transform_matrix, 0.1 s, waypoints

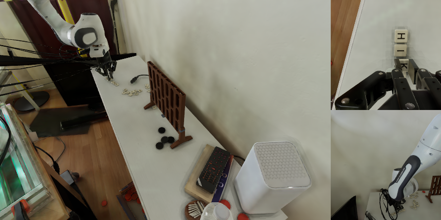R 557 271 26, 1 -1 -100, 100 3 1, 18. Camera 182 -580 568, 50 52 -69, 69 -72 -3
matrix: -0.031 0.999 0.014 0.557 0.999 0.031 -0.007 0.271 -0.007 0.014 -1.000 0.026; gripper: 0.018

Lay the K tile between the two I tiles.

matrix: -0.012 1.000 -0.001 0.553 1.000 0.012 -0.003 0.269 -0.003 -0.001 -1.000 0.024; gripper: 0.000
